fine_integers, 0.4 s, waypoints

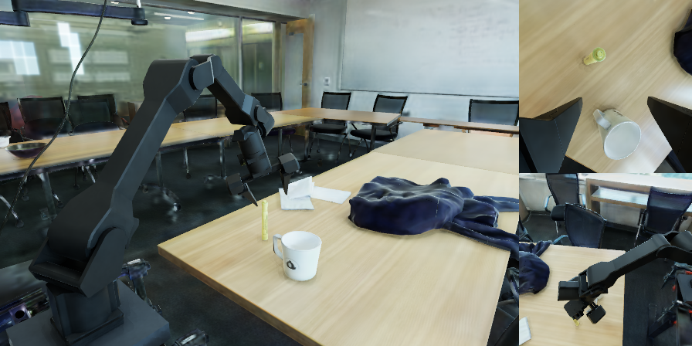R 509 137 158, 35 -9 -93, 73 -60 33, 79. Camera -100 -378 472, 71 64 -30, 67 -74 0
50919,13743,15793,25795,12566,4075,7866

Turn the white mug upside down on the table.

47526,10934,12793,21263,18848,-1880,7936
